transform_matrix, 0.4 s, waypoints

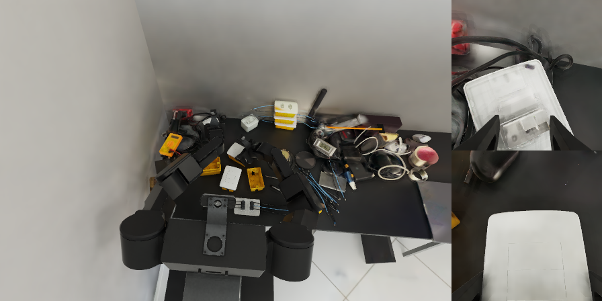R 554 -66 57, 35 59 -73, 86 -50 0, 80. L 671 80 112, 78 15 -61, 20 -98 2, 42. Camera -173 -35 1221, 53 3 -85, 7 -100 1
right matrix: 0.365 0.864 0.346 0.554 0.632 -0.503 0.589 -0.066 0.684 0.004 -0.730 0.057; gripper: 0.080
left matrix: 0.591 0.198 0.782 0.671 0.136 -0.980 0.146 0.080 0.796 0.020 -0.606 0.112; gripper: 0.042

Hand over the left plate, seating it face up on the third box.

right matrix: 0.365 0.864 0.347 0.554 0.632 -0.503 0.589 -0.066 0.684 0.004 -0.730 0.057; gripper: 0.065
left matrix: 0.580 0.193 0.791 0.668 0.117 -0.981 0.153 0.084 0.806 0.004 -0.592 0.111; gripper: 0.026
